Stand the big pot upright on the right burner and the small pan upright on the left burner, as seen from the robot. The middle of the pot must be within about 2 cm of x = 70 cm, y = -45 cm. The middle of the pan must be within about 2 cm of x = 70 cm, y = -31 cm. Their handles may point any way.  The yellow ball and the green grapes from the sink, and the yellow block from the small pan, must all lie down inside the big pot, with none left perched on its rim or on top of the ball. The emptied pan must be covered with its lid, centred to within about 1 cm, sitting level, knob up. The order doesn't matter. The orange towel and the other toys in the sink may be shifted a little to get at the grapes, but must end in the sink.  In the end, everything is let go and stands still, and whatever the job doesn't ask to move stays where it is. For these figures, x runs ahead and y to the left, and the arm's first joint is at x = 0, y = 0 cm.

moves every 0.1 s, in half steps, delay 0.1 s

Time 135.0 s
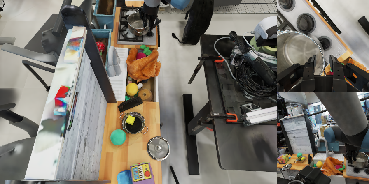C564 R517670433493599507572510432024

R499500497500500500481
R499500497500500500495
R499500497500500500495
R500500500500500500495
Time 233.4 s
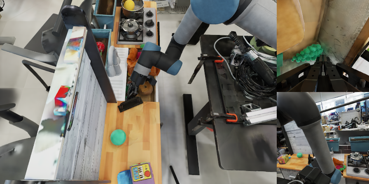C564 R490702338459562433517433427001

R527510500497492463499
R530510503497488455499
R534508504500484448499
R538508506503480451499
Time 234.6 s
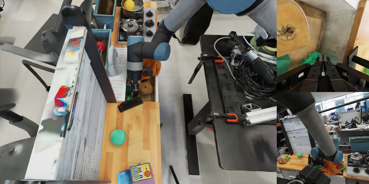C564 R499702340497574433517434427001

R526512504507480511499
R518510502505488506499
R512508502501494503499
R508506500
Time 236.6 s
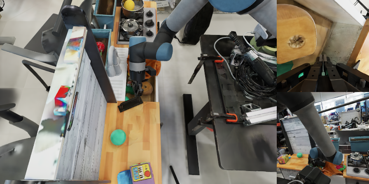C564 R503703341499576435529437427001

R453480502485554508499
R448484498480566510499
R451490495477568512499
R456494493477566512499
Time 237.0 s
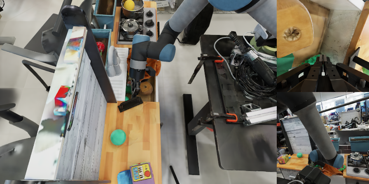C564 R497701341484572432517434426001

R471496493483550507499
R483498495488532505499
R493498496493518502499
R499500497497508501499
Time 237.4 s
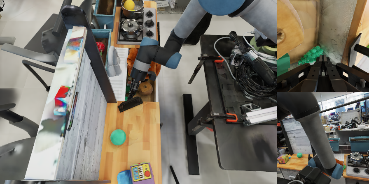C564 R493700341466566433503429429001

hold
hold
hold
hold
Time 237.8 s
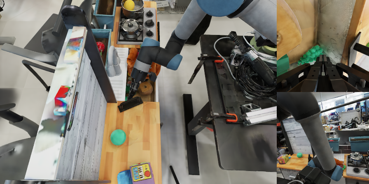C564 R493700341464565433501429430001

hold
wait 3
R492500493509488519499
R484502484515478540499
R480506483518474543499
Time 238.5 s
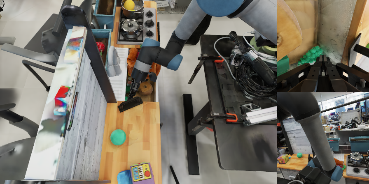C564 R493700340464565433504430429001

R478512483517476541499
R485514487510482528499
R493516489503490518499
R502514494496498501499
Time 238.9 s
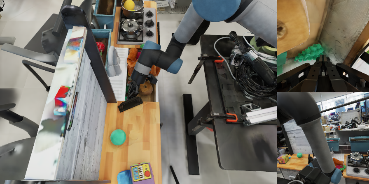C564 R491702339460563434522436426001

R509514497492504487499
R519514500489510461499
R526514504488512439499
R531512508491510428499
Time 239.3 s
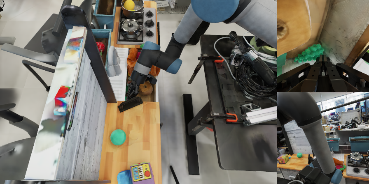C564 R491702339461563432519434428001

R537508509493504422499
R541508511498498426499
R543506511500494433499
R535506509501494450499
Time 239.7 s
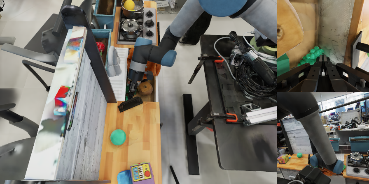C564 R493702340477568431498428430001

R500500500500500500499
hold
R496498499500500506499
R496498499500500506499
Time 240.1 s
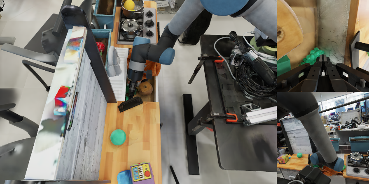C564 R494702340480569430496428430001

hold
hold
hold
hold
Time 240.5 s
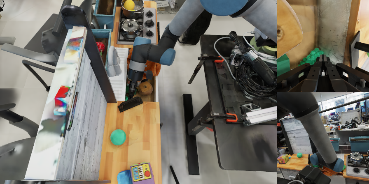C564 R493702340479569430497428430001

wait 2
R503502499
R504504499
R507506498
R509506499503500499499
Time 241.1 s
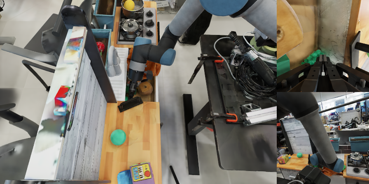C564 R494702340478568430497428430001

R513506500506498495499
R514504502508496494499
R515502505509496490499
R515498505512494489499
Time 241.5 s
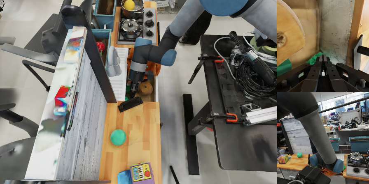C564 R495703340480570431496429429001

R515494507512494489499
R517492507514494488499
R516490509514492488499
R516490509514492488499
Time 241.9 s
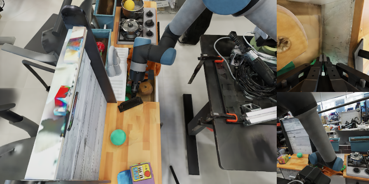C564 R498704341485574434495433426001

R516492509514492488499
R514492509514492488499
R508492507511494491499
R503490505508496494499
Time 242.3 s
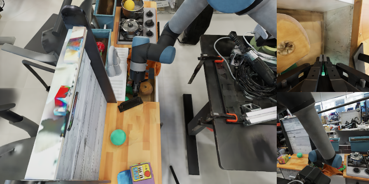C564 R500704342491578438493438422001

R499490504
R495490503
R494490500
R494490500
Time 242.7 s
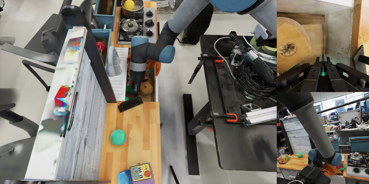C564 R501704343493580440493439421001

R494490500
R496492501
R496496499
hold
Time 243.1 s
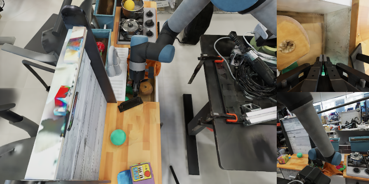C564 R500703343493580440493440420001

hold
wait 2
R495496496508496513499
R488488490519492527499
R475488486513492544499
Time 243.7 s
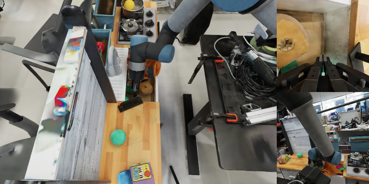C564 R500702342492580441494441420001

R466486483505492556499
R459490483493494561499
R457496482485494562499
R471500487485496548499
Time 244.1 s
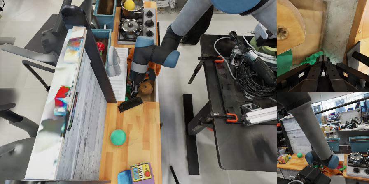C564 R495700341477579443509444418001

R483504493488498532499
R495506496493498517499
R503506499496500507499
R506508500
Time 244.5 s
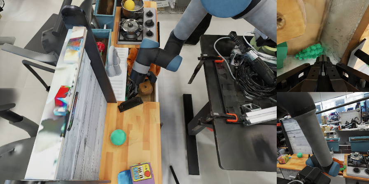C564 R492700339465571439520442421001

R506508500
R506508500
R504506499
R504504501
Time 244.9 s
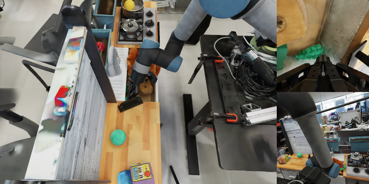C564 R492700339465571439520442421001

hold
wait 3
R492498498493502508499
R485498493485502514499
R482502492484502516499
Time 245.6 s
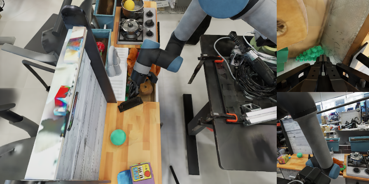C564 R492701339464570438520441422001

R481506494486500517499
R485508495491498514499
R490510497495498509499
R497510497494500505499
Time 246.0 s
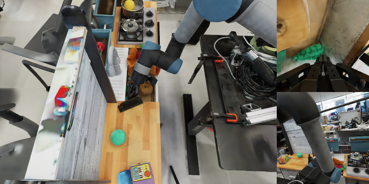C564 R491702338460564434524438425001

R501510498493500502499
R506510500490504491499
R510510501490508480499
R514510502489510467499
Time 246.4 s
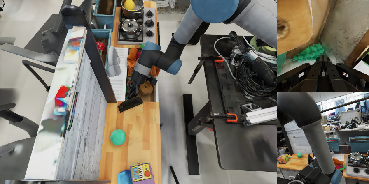C564 R490702338459562433524436427001

R518510503490510459499
R522510505493508456499
R522508505497506457499
R524508503499504458499
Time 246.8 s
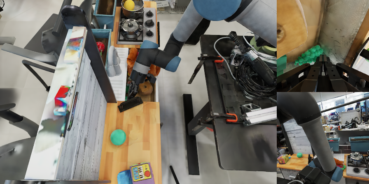C564 R492702339465564431512430429001

R524508503499502458499
R520508502500500466499
R516508501501500477499
R513508498500500485499
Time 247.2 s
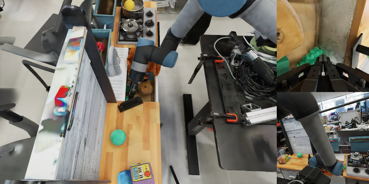C564 R494702340475568431500429430001

R509508497500500492499
R508508496502500494499
R508508496
R508508496
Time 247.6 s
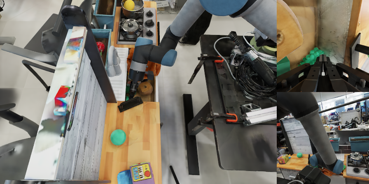C564 R494702340477568431497428430001

R508508496
R508506496
R508506496
R508506496
R508506496
R506508495
R506508495
R508506496500498494499
R511506499500496492499
R513506500500494487499
R515506500500494485499
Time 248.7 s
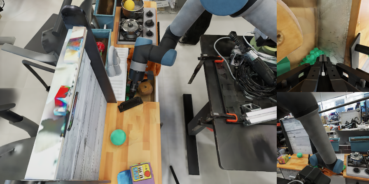C564 R494702340478569431496429430001

R513506500502494488499
R511506499500496492499
R508506496502498494499
R506506495
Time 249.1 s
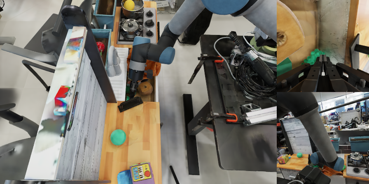C564 R495702340482570430495429430001

R506506495
R506506495
R506504495
R506504495
R506504495
R506504495
R504504495
R504504495
R504504495
R508506496501496496499
R509506497503496497499
R512508495504494495499
R512508495506492495499
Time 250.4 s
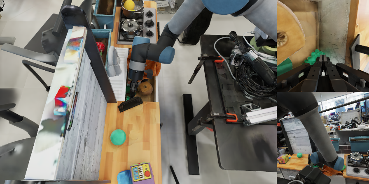C564 R496703341484570431494429430001

R514508494506492494499
R514508494506492494499
R513508493506494495499
R511508493504496495499
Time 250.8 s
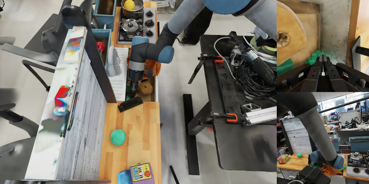C564 R496703341486572432495431428001

R508506494
R508506494
R508506494
R508506494
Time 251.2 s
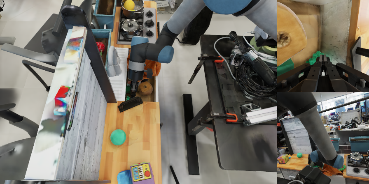C564 R497703341487573432495432427001

R506506494
R506506494
R506506494
R506506494
R506506494
R506506494
R506506494
R506504495
R506502495
R503502497
R503500499
R502496501
R501494503
R499488504500498500499
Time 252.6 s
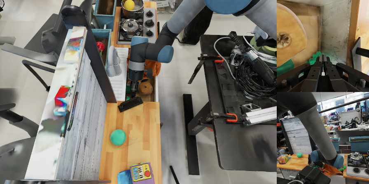C564 R497703341488573432495432427001

R499482504501500503499
R489476503500504513499
R481470500501506523499
R471472497499510535499
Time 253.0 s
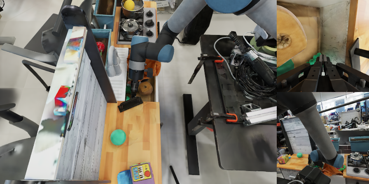C564 R497702341488573432495432427001

R464476495500514546499
R468480496500512540499
R478488497499508529499
R488492498499504516499
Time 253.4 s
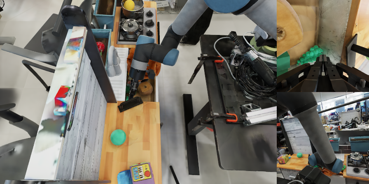C564 R494700341473570434503432427001

R494496498500502508499
hold
hold
hold
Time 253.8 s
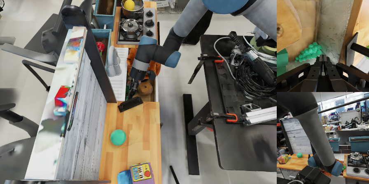C564 R493699341469568434505432427001

hold
hold
hold
R494500494500496519499
R487502489503494539499
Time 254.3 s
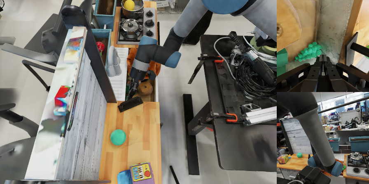C564 R493699340468568434506432427001

R485504487503492543499
R485508487505492544499
R489512488504492533499
R490514491505494523499
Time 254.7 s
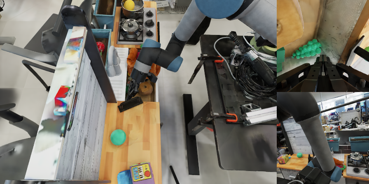C564 R491699339460563434518434427001

R492514493504494514499
R493514496502496507499
R495514496502496501499
R497512495
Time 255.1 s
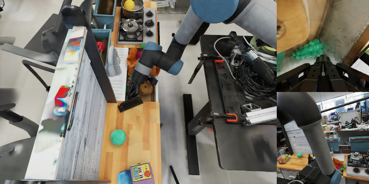C564 R490701338457561434524437426001

R503510497502494494499
R509508497502492492499
R515508498503490490499
R517506499504490489499
